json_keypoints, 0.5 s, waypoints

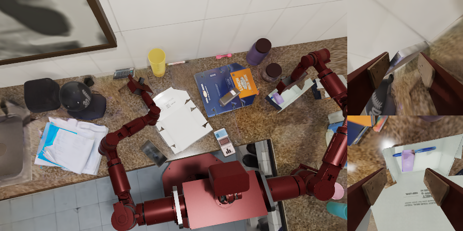R 474 -526 137, -15 -7 -99, 35 -94 1, 55. L 713 317 97, 87 37 -32, -6 -57 -82, 41. Camera 164 163 1345, 22 -4 -98, -17 -99 0
{"right": {"points": [492.6, -517.7, 255.7, 461.0, -490.7, 137.0, 487.5, -561.0, 137.8]}, "left": {"points": [607.8, 272.4, 135.1, 710.7, 299.1, 71.7, 714.3, 334.2, 121.8]}}

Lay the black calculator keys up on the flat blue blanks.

{"right": {"points": [492.3, -521.2, 251.2, 460.2, -493.6, 132.8, 486.2, -564.1, 133.1]}, "left": {"points": [606.2, 283.1, 135.0, 710.6, 306.9, 74.7, 718.0, 332.1, 121.0]}}
